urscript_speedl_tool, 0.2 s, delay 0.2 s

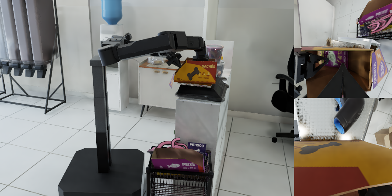R 366 476 1857, 17 98 8, 97 -15 -17, 51. L 229 469 1866, 59 67 -45, -70 70 12, 0. Base. Camera 659, 0 34 94, 100 0 0

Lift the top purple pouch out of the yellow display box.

speedl(in_tool([0.000, 0.000, 0.000, 0.00, 0.00, 0.00]), a=5) # right
rq_move(127) # right
speedl(in_tool([-0.014, -0.020, 0.041, 0.05, 0.01, -0.01]), a=5) # left
rq_move(255) # left
set_base([0.000, 0.000, 0.00])
